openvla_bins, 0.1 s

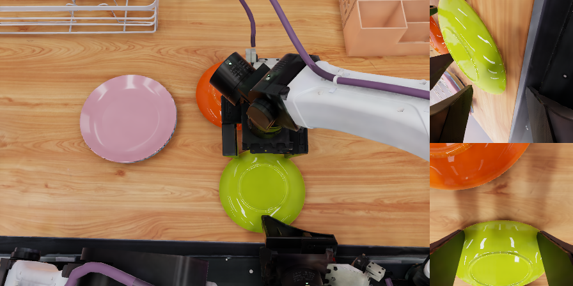R 81 12 715, 2 13 99, 100 -1 -2, 84. L 91 155 662, 2 -46 89, -1 89 46, 58. Camera 698, -1 -35 -94

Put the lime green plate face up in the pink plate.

128 132 127 128 128 128 255 128 128 128 128 128 128 177
